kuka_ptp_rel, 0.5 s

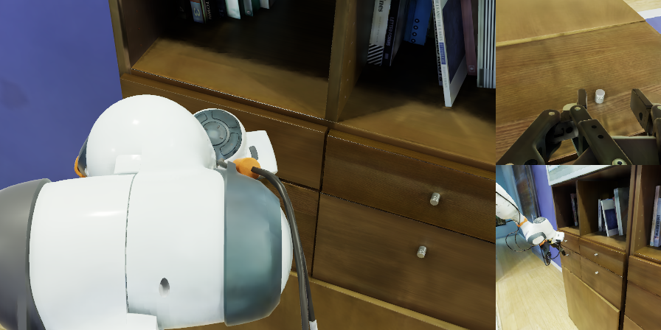R joints 19 9 2 -135 32 177 -2, 598 191 197, 48 23 -85, 6 95 29, 45. Camera -158 -144 1062, 68 24 -70, 34 -94 0

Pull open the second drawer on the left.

PTP_REL {A1 -1.69, A2 5.82, A3 1.88, A4 4.51, A5 0.49, A6 1.45, A7 -1.03}
GRIP(45.2)
